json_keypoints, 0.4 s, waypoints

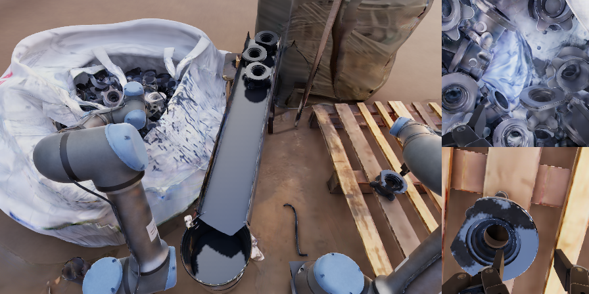R 414 -844 271, -2 3 -100, 17 -98 -3, 54. L 643 379 296, 3 15 -99, -75 -65 -12, 88. Camera -123 -14 1148, 63 0 -78, -2 -100 -2
{"right": {"points": [415.8, -847.8, 390.6, 407.3, -807.8, 272.0, 419.9, -880.3, 269.5]}, "left": {"points": [639.4, 361.7, 414.3, 602.3, 344.3, 289.4, 683.3, 414.0, 301.9]}}

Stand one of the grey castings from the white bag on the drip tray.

{"right": {"points": [415.7, -847.8, 390.5, 407.1, -807.6, 271.9, 419.8, -880.4, 269.3]}, "left": {"points": [633.9, 403.3, 367.8, 583.5, 374.1, 249.9, 664.9, 444.4, 246.8]}}
